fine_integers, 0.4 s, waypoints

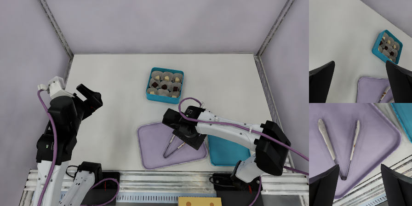R 157 -95 103, 28 -22 -93, -60 -80 1, 71. L 231 290 311, 92 10 -37, 27 -85 46, 86. Camera -160 18 965, 50 3 -86, 2 -100 -3
15734,-9462,10302,28232,-9286,5128,7070,23128,28977,31134,23137,7382,16089,8600

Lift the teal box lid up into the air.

16266,-26634,9784,30563,-3545,3229,7176,23130,28972,31156,23131,7379,16095,8600
